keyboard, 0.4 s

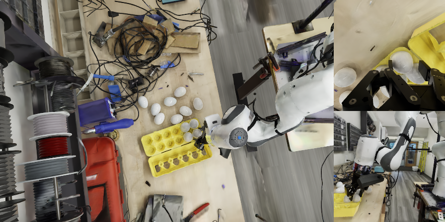R 152 1209 78, -29 95 9, -45 -5 -89, 54. Camera 1263, 0 99 16, 100 0 0

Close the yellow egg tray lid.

> d29 r26 s35 e24 j7 x20
